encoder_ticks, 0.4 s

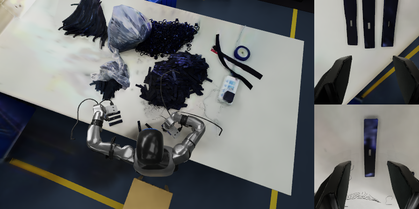R joints -71 -50 68 -16 -29 -64 76, 181 -88 44, -2 0 -100, -67 74 1, 43. L joints -92 91 -91 11 -17 22 -73, 263 313 96, 0 -1 -100, -96 -28 1, 49. Camera -14 -26 1133, 32 0 -95, -2 -100 -1
1246,1479,2816,1868,1719,1321,2914,43,1001,3078,1012,2173,1849,2296,1219,49

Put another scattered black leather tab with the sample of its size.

1240,1485,2818,1866,1721,1322,2916,44,1001,3078,1012,2173,1849,2296,1219,50
